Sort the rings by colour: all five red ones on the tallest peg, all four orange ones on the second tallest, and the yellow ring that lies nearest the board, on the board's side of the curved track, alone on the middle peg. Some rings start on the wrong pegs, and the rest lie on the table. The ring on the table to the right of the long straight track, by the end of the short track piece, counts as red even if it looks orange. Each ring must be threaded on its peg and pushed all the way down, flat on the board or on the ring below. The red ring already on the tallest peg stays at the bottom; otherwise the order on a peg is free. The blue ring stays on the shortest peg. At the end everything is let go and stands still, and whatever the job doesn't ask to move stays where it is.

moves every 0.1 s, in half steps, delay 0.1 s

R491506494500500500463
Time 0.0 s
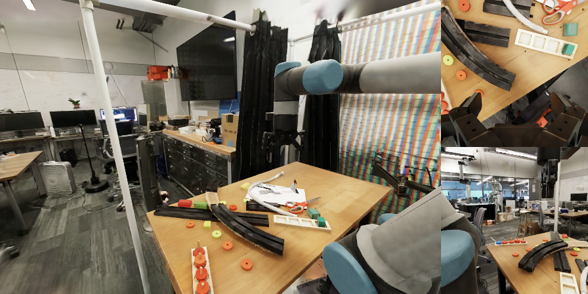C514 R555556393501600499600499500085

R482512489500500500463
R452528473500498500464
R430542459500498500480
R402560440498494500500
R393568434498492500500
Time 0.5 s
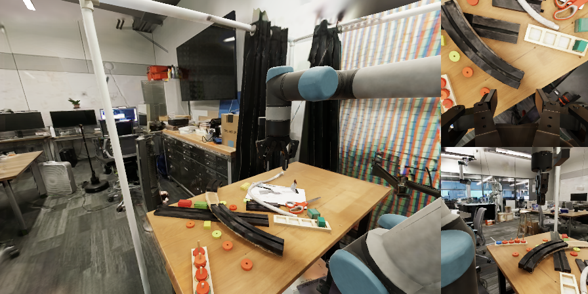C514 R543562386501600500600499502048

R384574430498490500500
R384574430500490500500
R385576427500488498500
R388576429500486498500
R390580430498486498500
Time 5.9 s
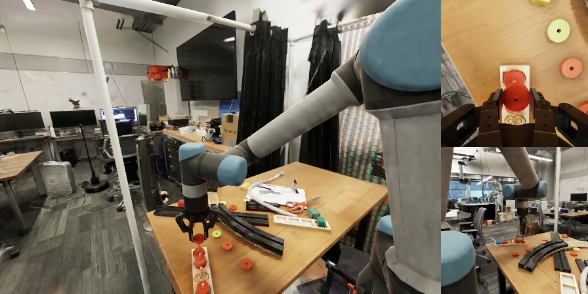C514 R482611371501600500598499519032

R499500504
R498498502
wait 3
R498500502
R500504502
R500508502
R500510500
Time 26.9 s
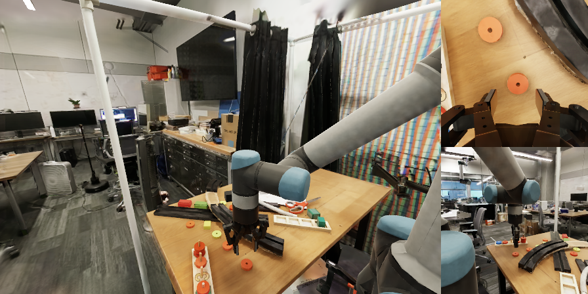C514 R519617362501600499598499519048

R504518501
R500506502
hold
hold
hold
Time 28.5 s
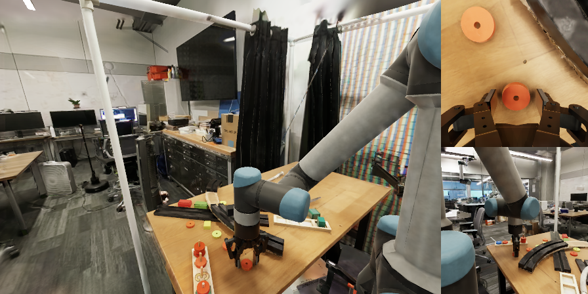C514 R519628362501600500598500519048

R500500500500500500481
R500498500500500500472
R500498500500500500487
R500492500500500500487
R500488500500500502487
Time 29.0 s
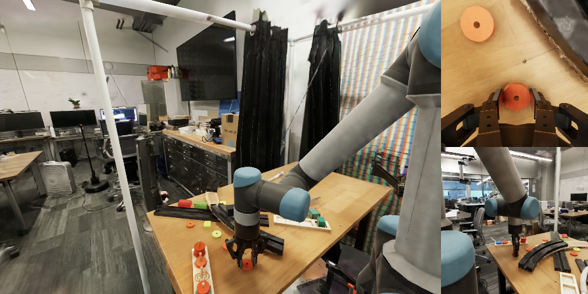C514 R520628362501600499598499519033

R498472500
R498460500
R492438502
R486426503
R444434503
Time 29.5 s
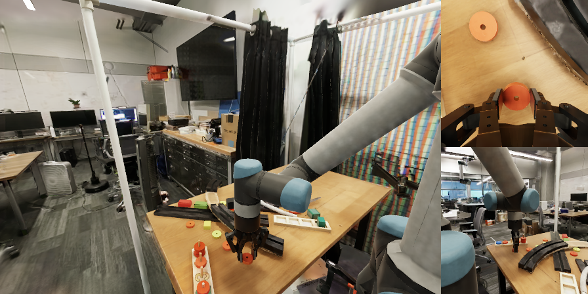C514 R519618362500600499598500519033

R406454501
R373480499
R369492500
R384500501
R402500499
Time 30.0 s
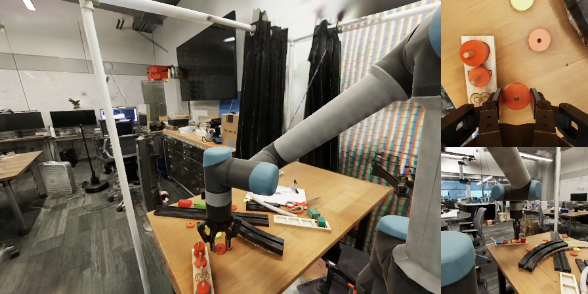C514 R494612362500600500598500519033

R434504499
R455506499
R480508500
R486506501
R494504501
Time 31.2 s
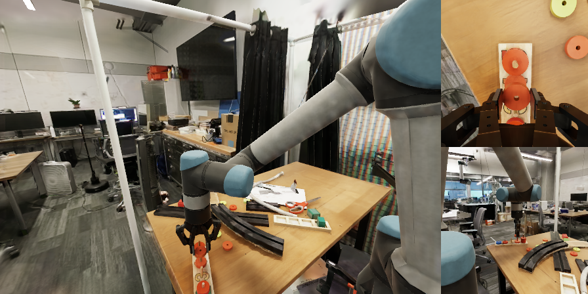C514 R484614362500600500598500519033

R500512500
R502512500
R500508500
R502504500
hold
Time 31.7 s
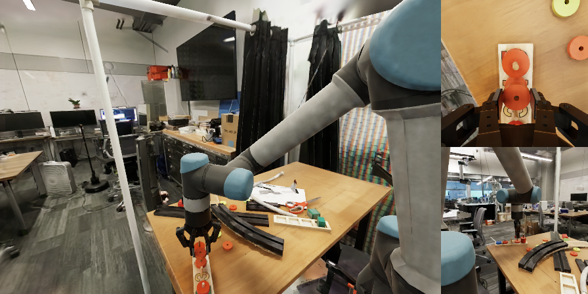C514 R483616362500600500598500519033

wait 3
R500508500
R498514500
R498522500
R500526500
R502524500
R500518500
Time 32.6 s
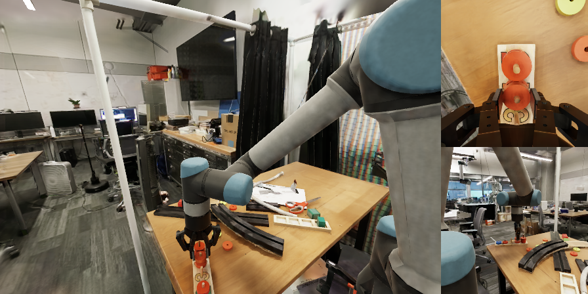C514 R483621362500600500598500519033

R500512500
R500510500
R502506500500500498515
R502502500500500498515
R502496500500500500515
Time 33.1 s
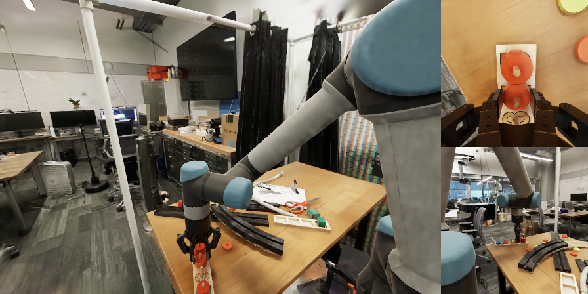C514 R483622362500600500598500519042

R500490500500500500506
R500476500
R498464500
R515442515500506502500
R533426532500512502500
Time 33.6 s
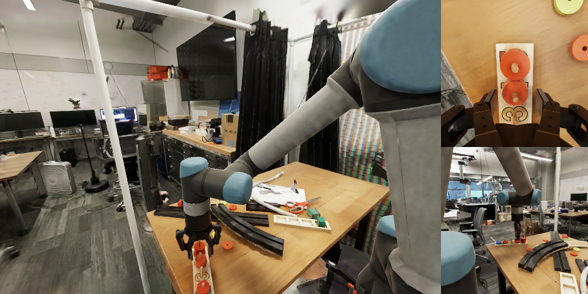C514 R484617362501600499598499518048

R567444560500524502500
R587472578502530500500
R587498578502528500500
R573500567500520500500
R548508543500510502500
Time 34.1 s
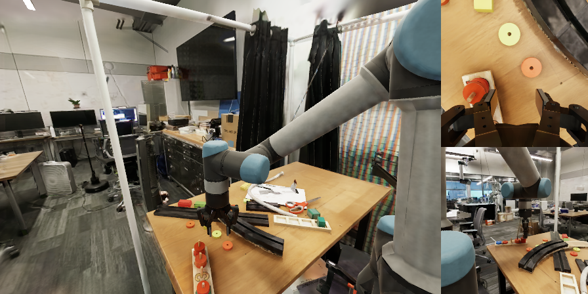C514 R501611377501600500600499500048

R532510528
R513510512
R506508507
R500504502
hold
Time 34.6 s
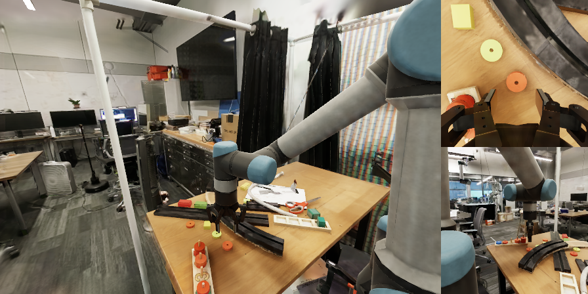C514 R505613381500600500600500498048

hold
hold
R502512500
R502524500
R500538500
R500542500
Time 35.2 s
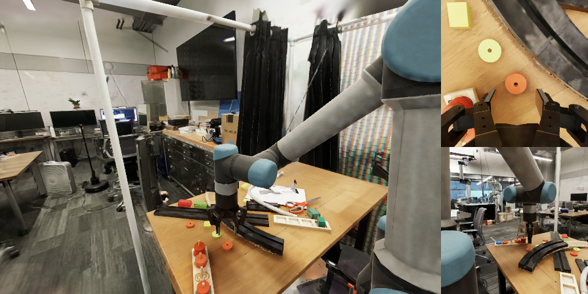C514 R505617381500600500600500498048

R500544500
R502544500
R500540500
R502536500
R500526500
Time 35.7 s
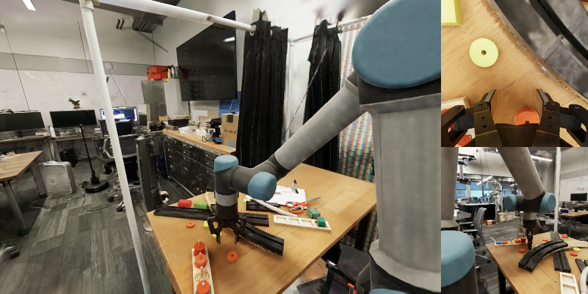C514 R505625381500600500600500498048

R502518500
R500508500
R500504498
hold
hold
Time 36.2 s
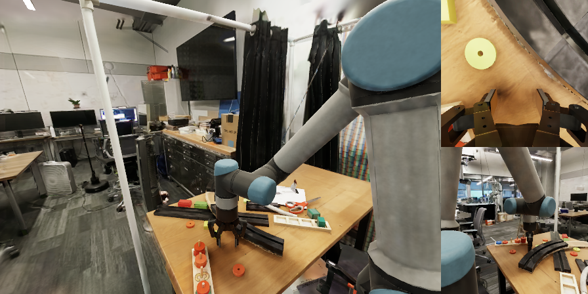C514 R505628381500600500600500498048

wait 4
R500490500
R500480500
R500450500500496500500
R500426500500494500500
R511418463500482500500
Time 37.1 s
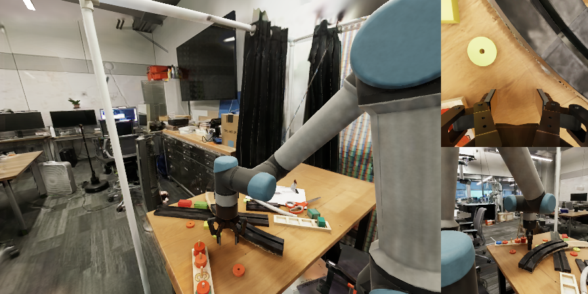C514 R505623381501600499600499499048

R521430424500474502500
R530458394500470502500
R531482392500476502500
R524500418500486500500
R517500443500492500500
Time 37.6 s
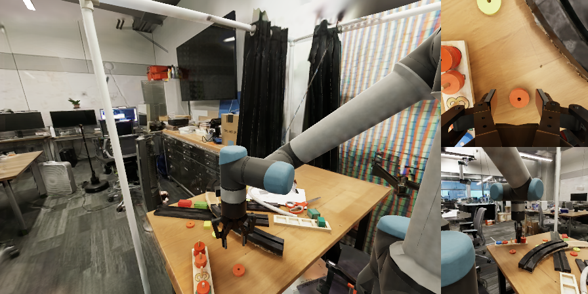C514 R511613361500600499598500518048

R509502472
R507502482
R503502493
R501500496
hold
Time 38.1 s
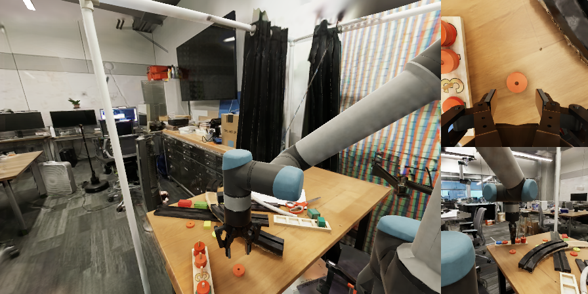C514 R512613357501600499598500519048

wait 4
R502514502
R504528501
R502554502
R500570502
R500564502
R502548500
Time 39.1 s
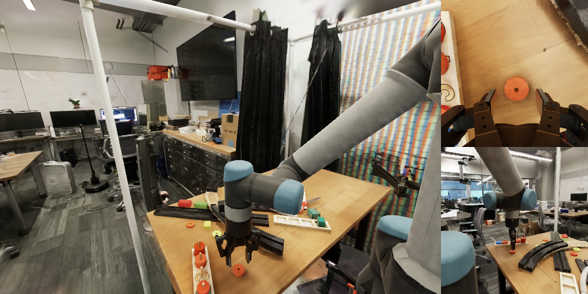C514 R513624357500600500598500519048

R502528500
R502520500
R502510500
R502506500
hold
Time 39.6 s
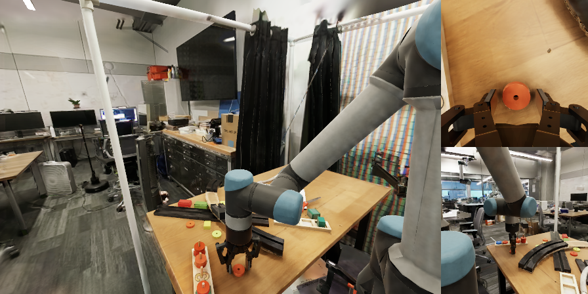C514 R513628357500600500598500519048

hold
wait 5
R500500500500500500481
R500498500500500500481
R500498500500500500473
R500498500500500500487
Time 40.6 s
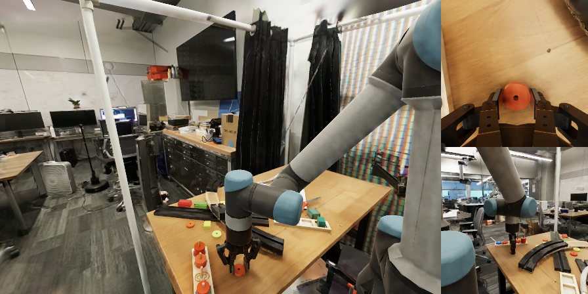C514 R513628357500600499598500519033

R498492500500500500486
R498488500500500500486
R498472500
R498460500
R488434502
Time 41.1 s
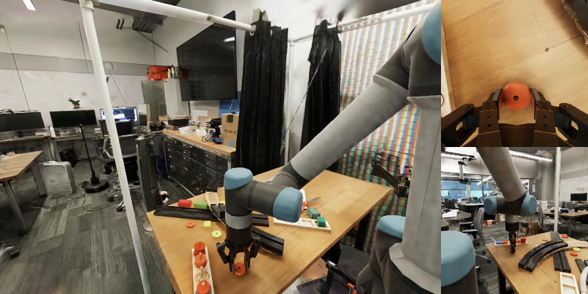C514 R513624357501600499598499519033

R478418504
R431432514
R392458520
R371486520
R381494518
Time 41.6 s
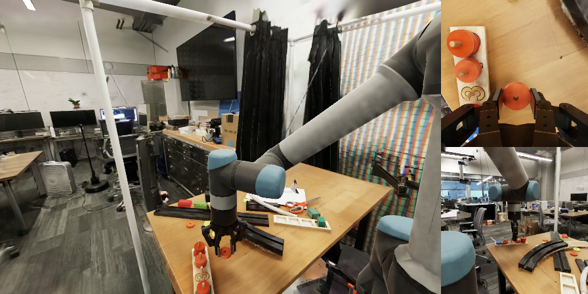C514 R497613360501600499598500519033

R415502513
R440504508
R472506502
R484506501
R494504499
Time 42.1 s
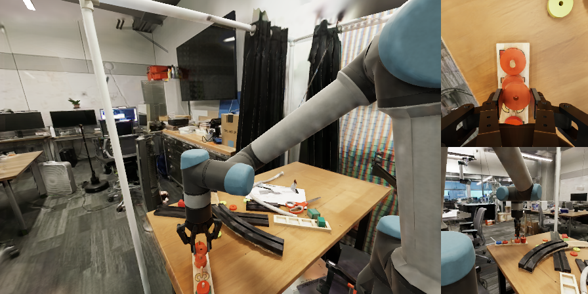C514 R484614362501600499598500519033

R496500499
R496498499
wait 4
R500502500
R500506500
R500508500
R502512500
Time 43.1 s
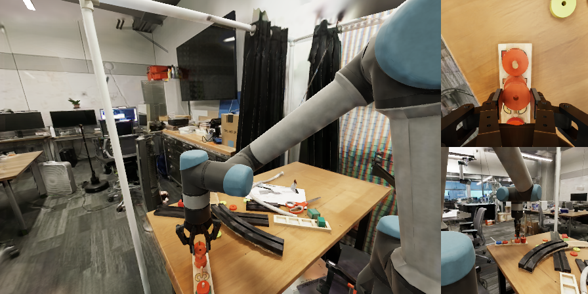C514 R484614362500600499598500519033

R502512500
R502514500
R502510500
R504506499
R504502499
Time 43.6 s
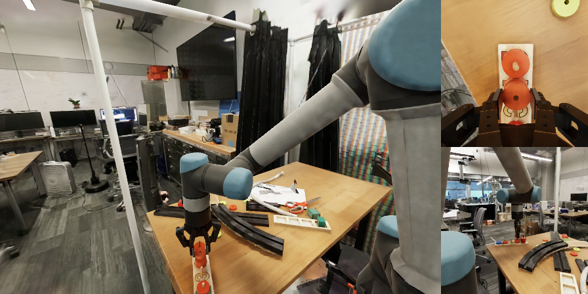C514 R483616362500600499598500519033

R504502499
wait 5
R498506500
R496512501
R498516500
R500516500
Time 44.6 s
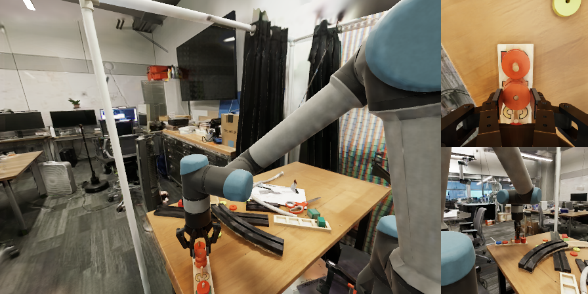C514 R483618362500600499598500519033

R500512500
R500510500
R500508500500500500514
R500506500500500500514
R500494500500500500514
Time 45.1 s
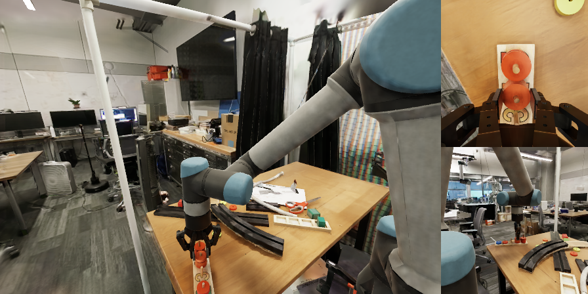C514 R483619362500600500598500519037

R502482500500500500507
R504458511500508500500
R507440525500514500500
R520448569500538500500
R533470602500558500500
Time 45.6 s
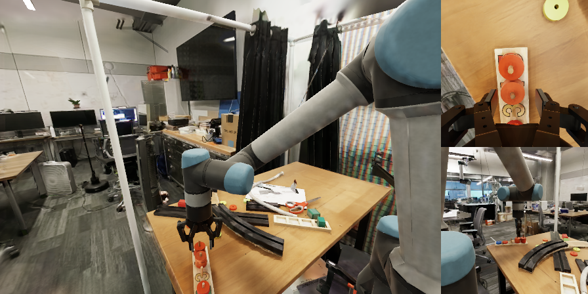C514 R485611367500600499600500510047

R542490626500574500500
R542494628502574500500
R536516609502552500500
R530538590500530500500
R516546548500510500500
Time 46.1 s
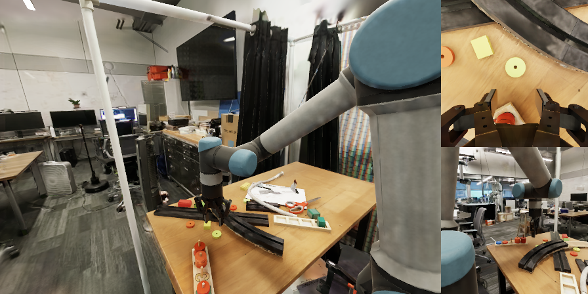C514 R494612391500600500594500465047

R507542523
R500530502
R500522502
R500510500
R500506500
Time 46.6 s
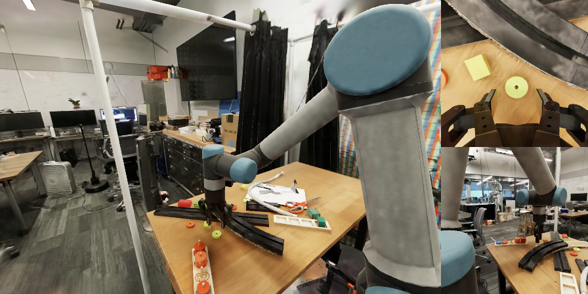C514 R495619396500600500592500462047

hold
hold
hold
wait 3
R500516498
R502532498
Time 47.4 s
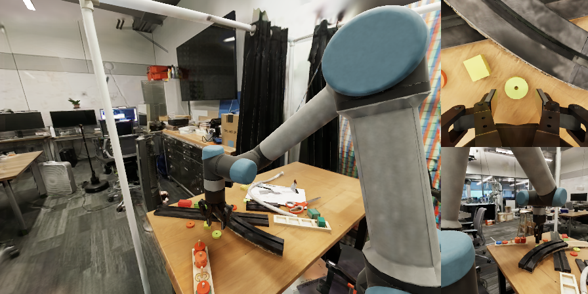C514 R495620395500600500592500462047

R502544498
R502542500
R500532500
R500520500
R500508500
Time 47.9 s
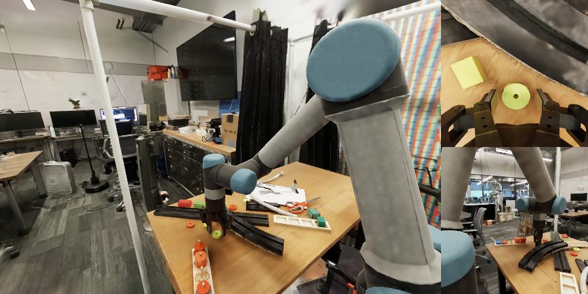C514 R495628395500600500592500462047

hold
hold
hold
R500500500500500500481
R500500500500500500481
